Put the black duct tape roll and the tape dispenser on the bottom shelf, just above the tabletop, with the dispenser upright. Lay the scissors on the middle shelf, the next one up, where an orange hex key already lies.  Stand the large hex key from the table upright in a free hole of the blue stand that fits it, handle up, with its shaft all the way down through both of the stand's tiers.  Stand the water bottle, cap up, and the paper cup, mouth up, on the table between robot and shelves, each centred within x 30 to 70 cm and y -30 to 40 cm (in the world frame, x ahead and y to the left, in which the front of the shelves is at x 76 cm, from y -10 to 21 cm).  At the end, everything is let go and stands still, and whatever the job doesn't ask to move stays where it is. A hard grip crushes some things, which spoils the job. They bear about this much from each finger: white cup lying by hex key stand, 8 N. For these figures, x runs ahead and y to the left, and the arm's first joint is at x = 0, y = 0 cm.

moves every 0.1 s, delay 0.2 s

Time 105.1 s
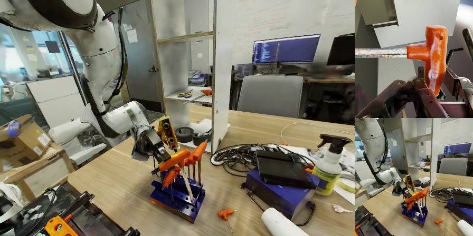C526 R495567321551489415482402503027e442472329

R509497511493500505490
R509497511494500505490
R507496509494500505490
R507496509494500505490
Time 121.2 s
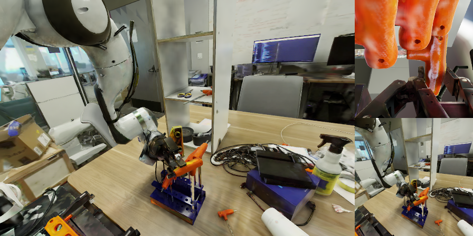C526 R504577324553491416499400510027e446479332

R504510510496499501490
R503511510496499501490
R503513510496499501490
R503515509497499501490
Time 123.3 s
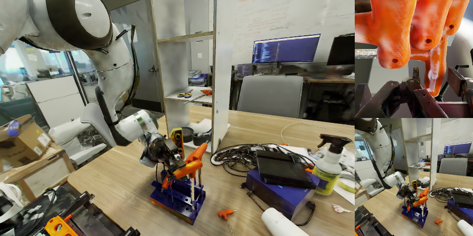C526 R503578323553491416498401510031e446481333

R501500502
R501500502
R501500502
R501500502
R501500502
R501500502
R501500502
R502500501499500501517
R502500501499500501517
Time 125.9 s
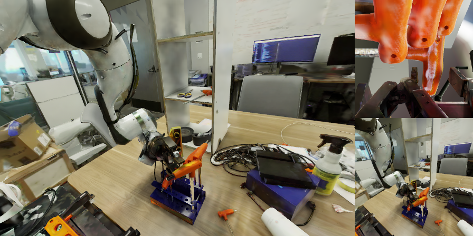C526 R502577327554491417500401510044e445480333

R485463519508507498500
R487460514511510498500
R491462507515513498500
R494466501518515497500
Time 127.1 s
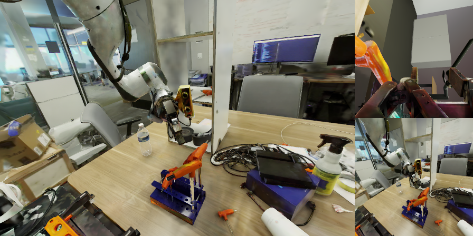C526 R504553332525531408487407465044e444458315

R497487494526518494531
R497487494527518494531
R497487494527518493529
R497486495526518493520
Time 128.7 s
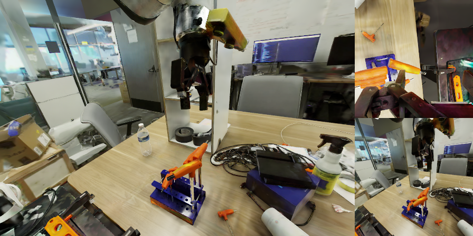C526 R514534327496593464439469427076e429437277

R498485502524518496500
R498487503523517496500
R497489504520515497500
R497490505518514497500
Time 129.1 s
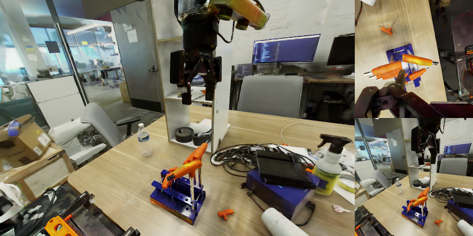C526 R516529325496599486428488432076e423435269

R496493505513511498500
R495496506509508499500
R495499507507506500500
R495500509505505500500
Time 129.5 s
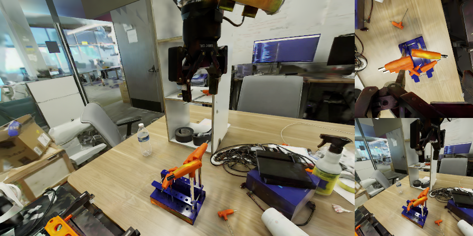C526 R516526325498600498423497436076e418435264

R496500508505505501500
R496500508505505501500
R497499506504504500500
R498499504502503500500
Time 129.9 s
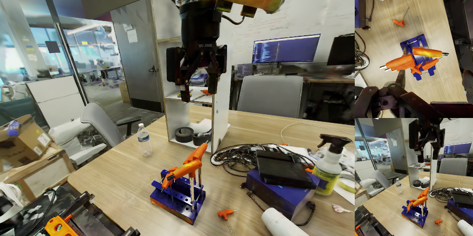C526 R515527326498600501422499438076e417435263

R498499502
R498499502
hold
hold
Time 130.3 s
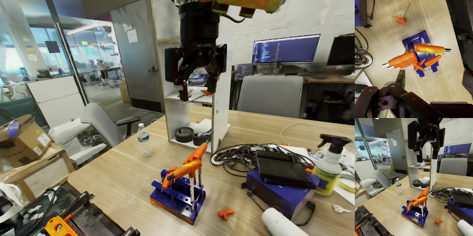C526 R515526326498600503420500440076e417435262

hold
hold
hold
R501502501500501501500e502500501
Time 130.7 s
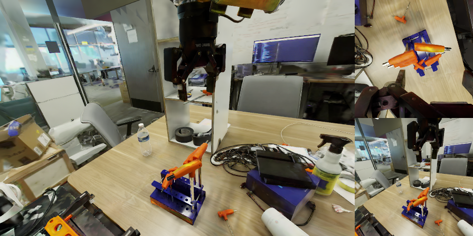C526 R515526327498600503420500440076e417435262

R501506504502504502500e505500503
R501512510504509504500e510500506
R502519517505514507500e517500511
R504527524506520510500e525501517
R506535530507526513500e532502523
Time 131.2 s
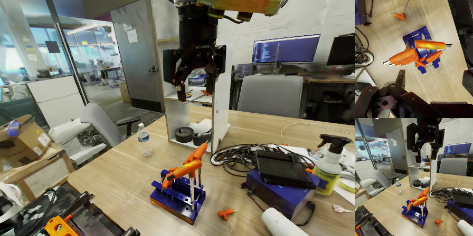C526 R513529329494599508414499448076e419435264

R509541534508532515500e538504529
R513546536507538518500e542506534
R517550536506542520500e545509538
R522554536504547521500e548513542
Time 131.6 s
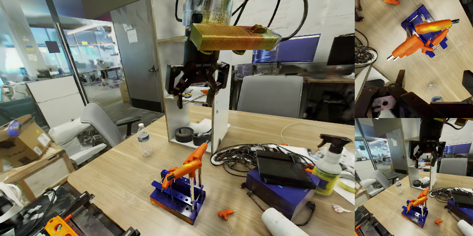C526 R513538338485597520404490474076e425435268

R529558533502551522500e550517546
R535562528501555523500e550521549
R539566523499557523500e548525553
R543570517496559523500e545530556
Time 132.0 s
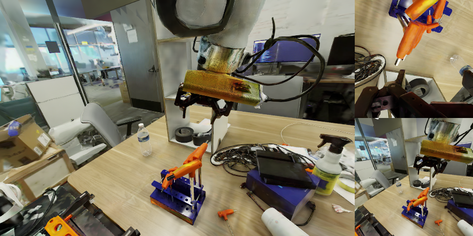C526 R517554347477591536408468523076e436438278

R547573509494561522500e542534558
R550575501493562521500e539538558
R552575491492562519500e535542558
R553574482492562517500e531545557
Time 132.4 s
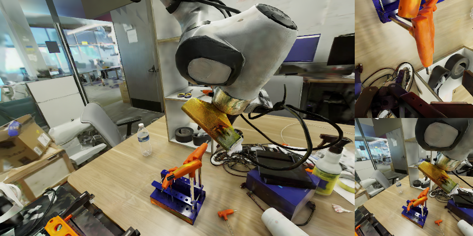C526 R528573350483586547450451571076e447445291

R553572474492561515500e527548556
R553567467492560512500e523550554
R551562461493557510500e519551552
R549556457493554507500e515552548
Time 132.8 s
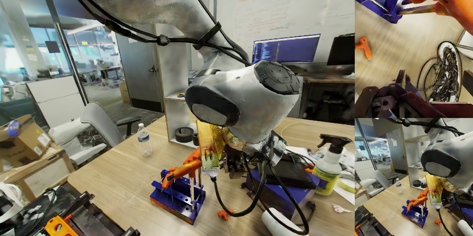C526 R541592342500588548513452587075e453456305

R546549455494551504500e512551545
R543542455495547502500e509550541
R539535458496542500500e506548537
R534529461497537498500e504545532
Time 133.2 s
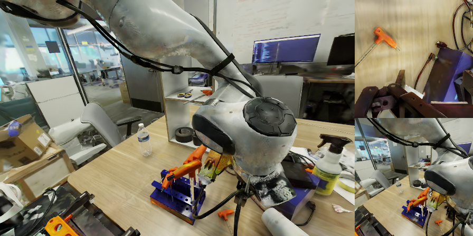C526 R553605328519590538561458567075e456467317

R530524466497532497500e503541528
R525519471498526497500e503536523
R520516478498519498500e503530518
R515513486498512499500e503524513
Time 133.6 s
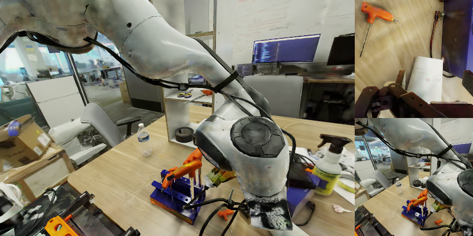C526 R561610316534590528580457542075e457476324

R511511493499507499500e503518509
R508509498499503499500
R506509500
R505509500
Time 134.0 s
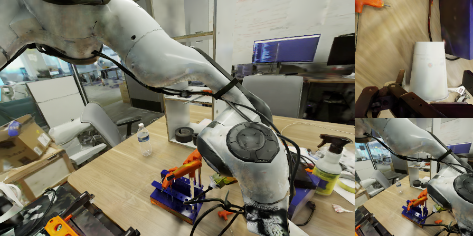C526 R564611313538590524584456533075e456480327

R504509500
R504508500
R503507500
R501505500
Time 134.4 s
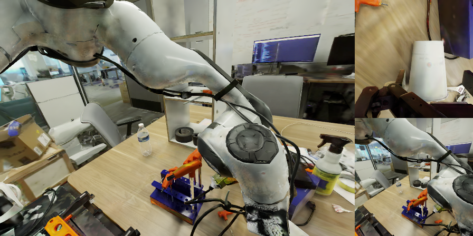C526 R565612313538590523584456533075e457482328

R500502501
hold
hold
hold
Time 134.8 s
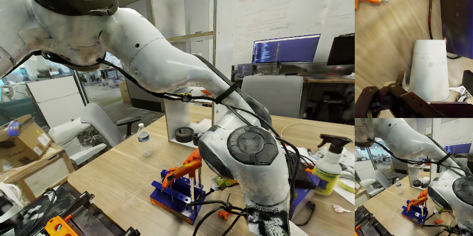C526 R565614313538590522584457534075e457483328

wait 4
R500498501
R500498501
R500498501
R499498501
hold
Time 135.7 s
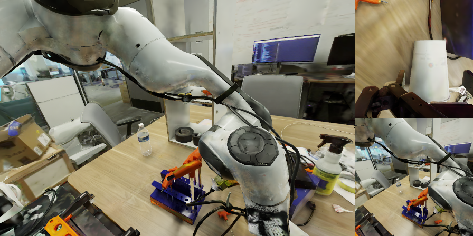C526 R565614313538590522584456533075e457483328

hold
R498501499
R498501498
R498501498
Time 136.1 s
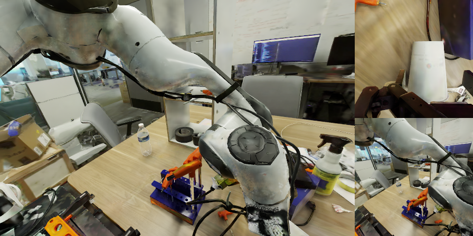C526 R565613313538590523584456532075e457482328

R498501498
R499505501500499498500
R501509504501498496500
R504519510502498492500
R508528513502497489500
R514537513501498490500
R519541512499498492500
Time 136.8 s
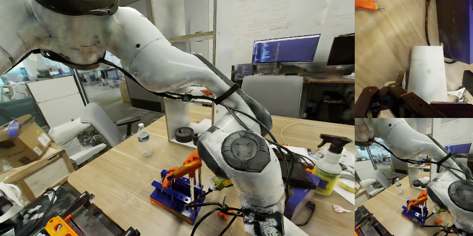C526 R565617317544586527580449531075e458486329

R520534509499498495500
R522531507498498496500
R523528506498498497500
R523525506499498497500
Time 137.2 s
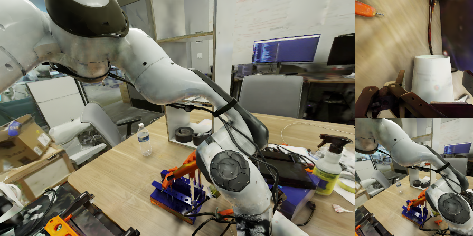C526 R567625320547584527578446531075e459493331

R521523505
R518521504
R516519504
R514518504
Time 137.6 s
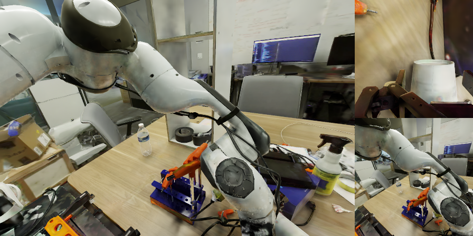C526 R571629321548583528577445532075e461498331

R512515503
R511515502
R511515502
R511515502
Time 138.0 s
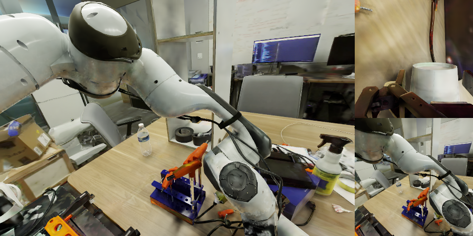C526 R573632322548583528577445533075e462501331

R510514502
R509512501
R507510500
R506509500
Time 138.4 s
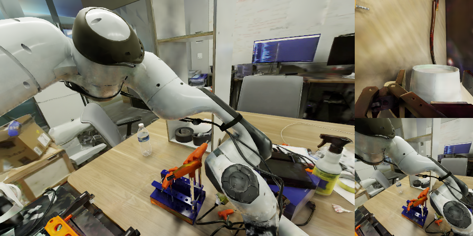C526 R574633322548583528576445533075e463503331

R506508500
R505508500
R504506499
R502506499
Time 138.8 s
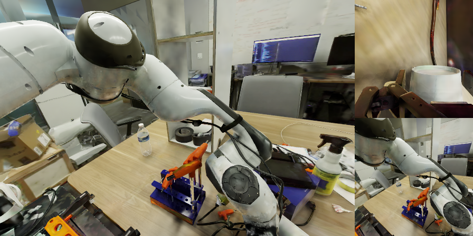C526 R575634323549583528576444533076e463504331

R500506498
R498506498
R497506498
R496506498
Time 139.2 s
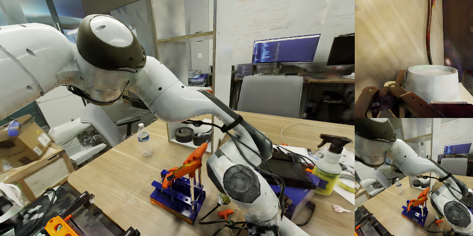C526 R576634323549583527576444532076e464505331

R496506499
R497505498
R498504497
R500501493
R502499489
R504498483
R500500500500500500500
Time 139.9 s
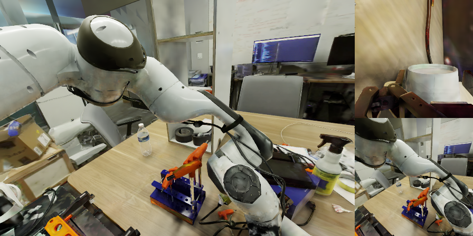C526 R577634322550582527576444532076e464506331

R500500500
R498500504
R497499504
R497499504
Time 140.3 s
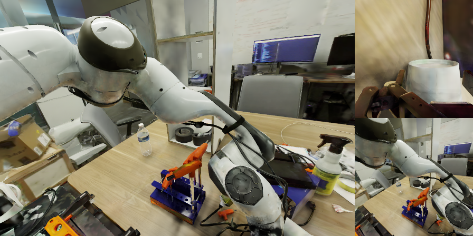C526 R577634321550582527576444532076e464506331

R497497504
R497494504
R496496504499498504500
R496497503498496509500
R496498501497497512500
R497497498497498513500
R500496492499499509500
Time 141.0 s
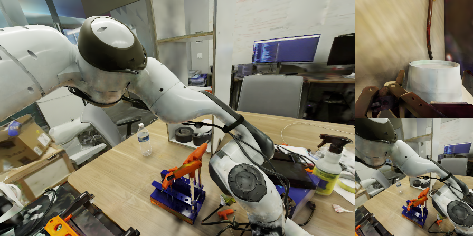C526 R577635321545586525578449535076e465506330

R502495488501499506500
R501494491502499503500
R501494491502499503500
R500494493502498502500
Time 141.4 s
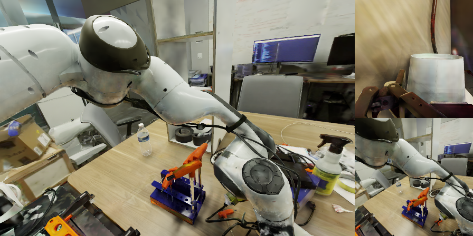C526 R578635317540589523582454535076e467506329

R500494494501497502500
R499494495501497502500
R499493494501496502500
R500493494501496502500
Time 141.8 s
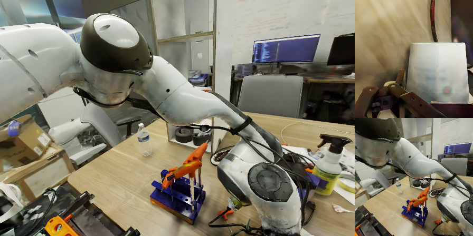C526 R579635315540589522582454534076e469506328

R500493493501496502500
R500493494501496502500
R499493496501496502500
R498493499501495502500
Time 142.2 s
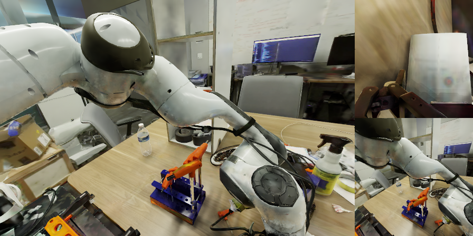C526 R580635312540589523583454533076e470506327

R497493501501495501500
R497493502501495501500
R497493502501495501500
R497493501501496501500
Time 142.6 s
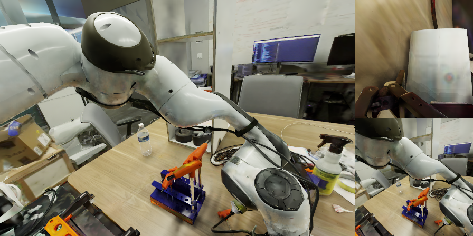C526 R580635312540589523583455534076e470506326

R497493501
R498492501
R497492502
R497493502
